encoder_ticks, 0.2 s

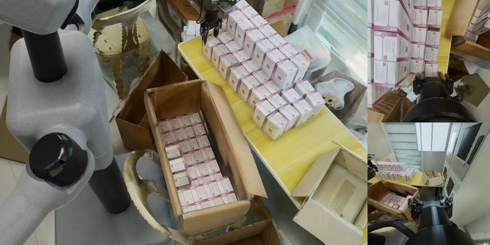R joints -131 51 109 122 49 -33 -53, 301 -445 280, 75 32 -58, 40 -92 2, 88. L joints 135 36 -77 -70 -35 27 61, 520 451 84, 0 0 -100, -92 -39 0, 50. Camera 190 -550 1131, 11 51 -86, 98 -21 0
552,2634,3294,3436,2607,1677,1445,88,3589,2455,1170,1251,1651,2359,2742,50

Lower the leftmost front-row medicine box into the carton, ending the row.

552,2634,3294,3436,2607,1677,1445,88,3589,2455,1169,1251,1651,2361,2742,41
